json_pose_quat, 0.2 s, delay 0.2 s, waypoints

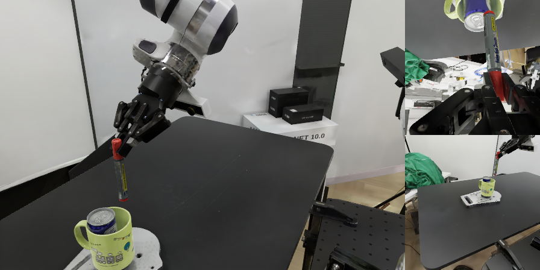R 513 -16 281, 19 73 -66, -96 27 2, 17. Camera 155 371 540, 40 -82 -42, -90 -44 0
{"arm": {"position": [0.513, -0.016, 0.281], "rotation": [0.323, -0.547, 0.729, 0.257], "gripper": 0.017}}

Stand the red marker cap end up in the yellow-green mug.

{"arm": {"position": [0.517, -0.012, 0.269], "rotation": [0.319, -0.540, 0.735, 0.257], "gripper": 0.000}}
